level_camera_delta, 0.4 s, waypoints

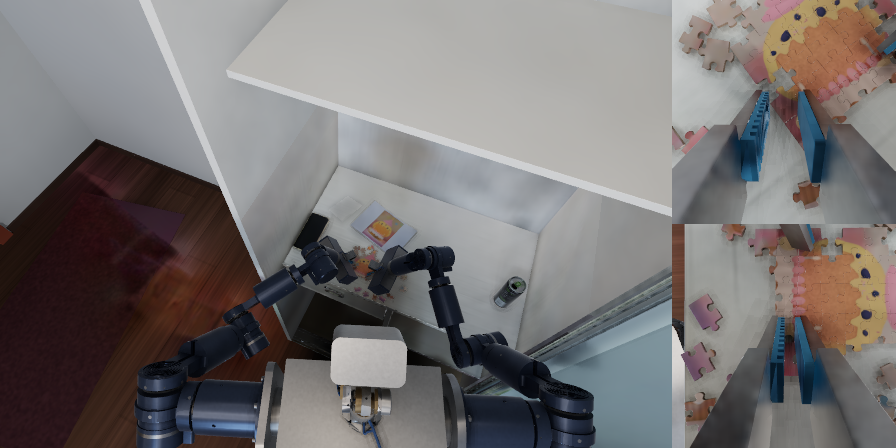R 109 1304 566, -43 88 21, 46 1 89, 7. L 47 1308 611, 42 87 26, 45 5 -89, 17. Camera 1326, -1 86 51, 100 1 0

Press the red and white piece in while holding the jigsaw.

R500500500500500500515 L500500500500500500498
